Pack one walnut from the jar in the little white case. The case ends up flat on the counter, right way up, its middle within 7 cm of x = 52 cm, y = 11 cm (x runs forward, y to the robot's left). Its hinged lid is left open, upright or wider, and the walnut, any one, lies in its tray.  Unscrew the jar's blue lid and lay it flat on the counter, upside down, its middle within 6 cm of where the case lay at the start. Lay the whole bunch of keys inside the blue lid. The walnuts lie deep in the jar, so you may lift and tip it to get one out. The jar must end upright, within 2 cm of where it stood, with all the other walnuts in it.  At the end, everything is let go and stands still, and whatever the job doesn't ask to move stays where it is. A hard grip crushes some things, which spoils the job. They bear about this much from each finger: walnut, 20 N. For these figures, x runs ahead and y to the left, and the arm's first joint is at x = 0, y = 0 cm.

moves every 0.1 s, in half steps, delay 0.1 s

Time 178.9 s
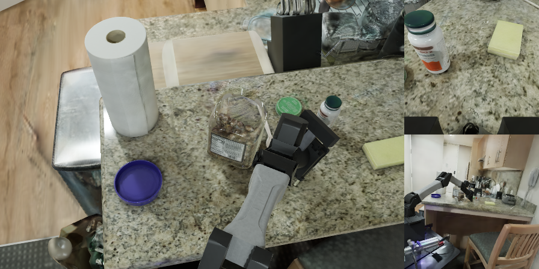C556 R565701365569557545555499416018

R499500502500498500493
R499500502500498500495
R499500502500498500495
R499500502500498500507
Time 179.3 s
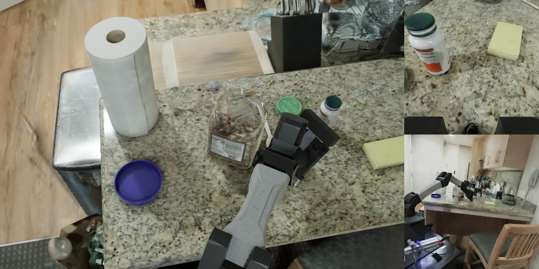C556 R565701365569557545555499416017

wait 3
R497490496
R495480493496500503500
R492452486
R488424480
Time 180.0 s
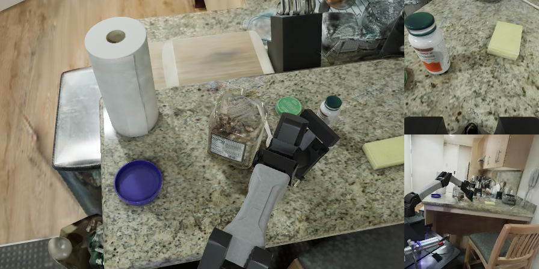C556 R565701365568559544555498416017

R488394480
R489374483502498501500
R488366489505496498500
R485370494508494498500
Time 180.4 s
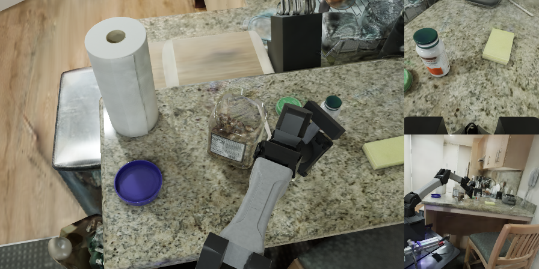C556 R564686362568559544555498416017

R461386483508484498500
R438396475506476497500
R407418453503466499500
R391426449504458497500
